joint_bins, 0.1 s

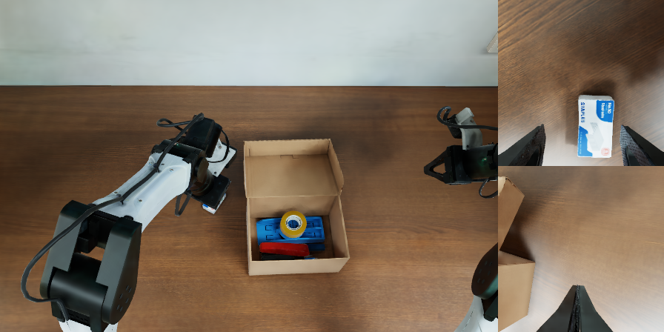R joints -27 123 109 -71 -35 -33, 431 -361 144, 32 48 -82, 20 -88 -43, 1. L joints -20 121 88 -41 3 10, 433 89 42, 23 -14 -96, -49 -87 1, 54. Camera 35 17 868, 49 -2 -87, -1 -100 2

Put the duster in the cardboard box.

128 128 128 128 128 128 4 128 129 128 128 129 128 137
